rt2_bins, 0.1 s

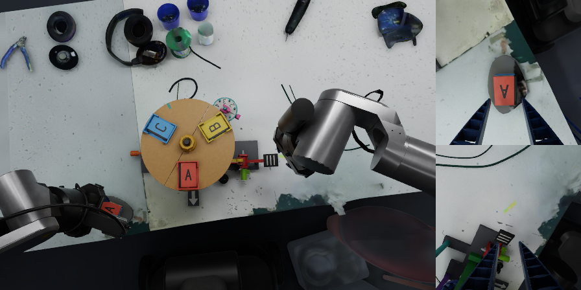R 317 -228 127, -1 2 -100, -90 -43 0, 30. L 239 244 61, -6 -11 -99, -90 44 0, 47. Camera 241 -57 859, 17 -2 -99, -11 -99 0

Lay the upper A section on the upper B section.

0 128 128 129 128 128 128 179 128 128 130 128 128 128 138
